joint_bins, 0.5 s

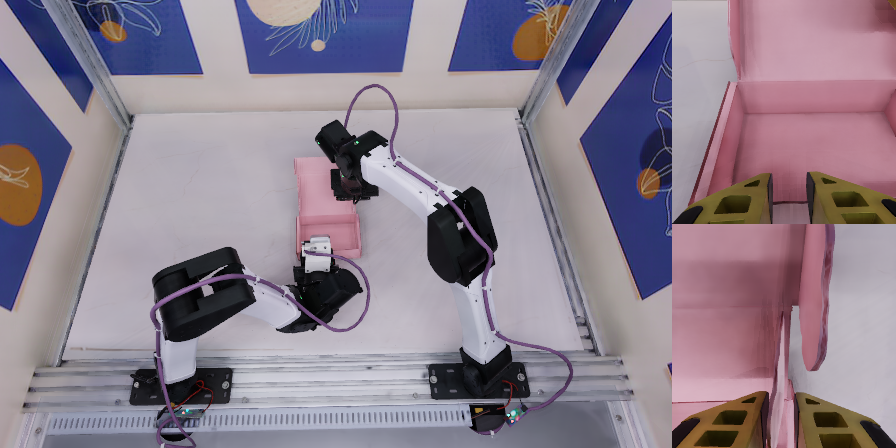R joints 36 123 108 -61 13 34, 410 -61 100, 32 -4 -95, 0 -100 4, 15. L joints -65 110 41 26 -61 -39, 288 28 50, 94 3 -33, 4 -100 0, 20. Camera -179 -11 955, 51 -1 -86, -2 -100 0

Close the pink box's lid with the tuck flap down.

128 128 128 128 129 128 17 128 128 128 128 128 128 55
